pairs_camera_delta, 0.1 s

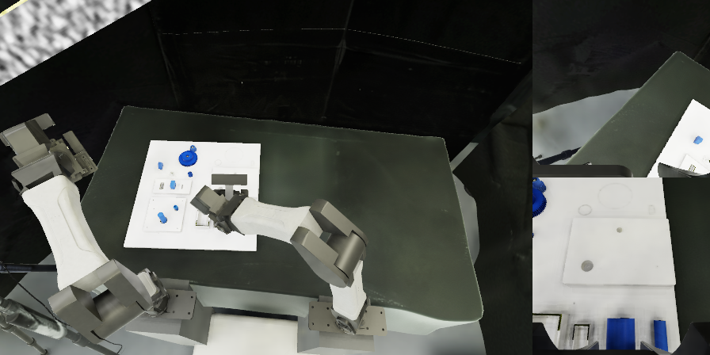R -100 116 931, -3 -15 99, 100 2 3, 45. L -470 -4 762, -46 -16 88, 80 -51 32, 72. Camera 899, 3 -51 -86

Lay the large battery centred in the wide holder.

R: position x=+0 y=+0 z=+0 rotation rx=+0.0 ry=+0.1 rz=+0.1 grip=+2 | L: position x=+0 y=+0 z=+0 rotation rx=+0.1 ry=+0.0 rz=+0.0 grip=+2
